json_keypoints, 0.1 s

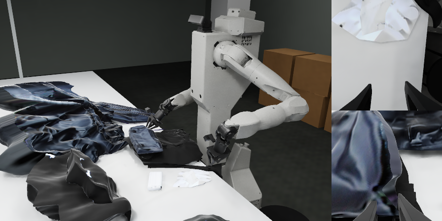R 438 -94 121, 75 8 -66, 4 -100 -8, 25. L 283 528 167, 6 -33 -94, -98 -18 0, 42. Camera 967 1698 927, -32 -88 -34, -94 34 0
{"right": {"points": [348.1, -103.8, 199.6, 437.0, -71.6, 122.3, 438.9, -116.1, 118.9]}, "left": {"points": [275.2, 567.0, 280.3, 251.9, 522.1, 167.1, 313.2, 533.3, 167.2]}}

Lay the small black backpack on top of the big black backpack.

{"right": {"points": [343.7, -103.4, 195.1, 431.1, -83.9, 114.6, 432.0, -103.9, 113.3]}, "left": {"points": [275.3, 567.0, 280.4, 251.2, 522.0, 167.1, 314.2, 533.6, 167.2]}}
